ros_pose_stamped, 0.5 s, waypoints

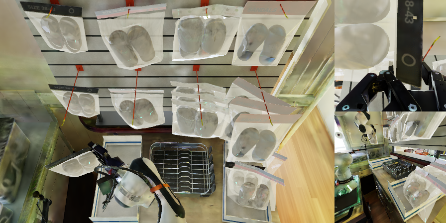R 480 332 561, 59 80 5, -1 -6 100, 45. Camera -16 2 1504, 59 2 -80, 3 -100 0
pose: {position: {x: 0.4801, y: 0.3317, z: 0.5614}, orientation: {x: 0.225, y: 0.650, z: 0.693, w: 0.218}}
gripper: {position: 0.0448}

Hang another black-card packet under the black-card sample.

pose: {position: {x: 0.5101, y: 0.3620, z: 0.6026}, orientation: {x: 0.279, y: 0.626, z: 0.683, w: 0.252}}
gripper: {position: 0.0044}
